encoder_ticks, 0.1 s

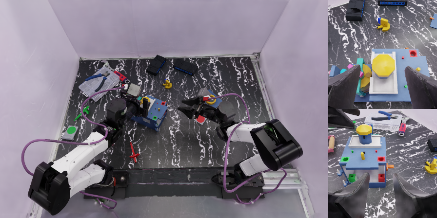R joints 26 85 23 66 -36 3, 294 -46 179, 47 88 5, 88 -47 0, 36. L joints -30 57 31 13 -3 -1, 309 137 199, 87 -43 -24, -45 -90 1, 66. Camera -178 29 962, 50 1 -87, -1 -100 -1
2343,3014,2307,2803,1641,2081,36,1710,2697,2398,2190,2011,2036,66

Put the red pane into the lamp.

2343,3010,2314,2789,1646,2085,40,1712,2694,2401,2176,2011,2036,66
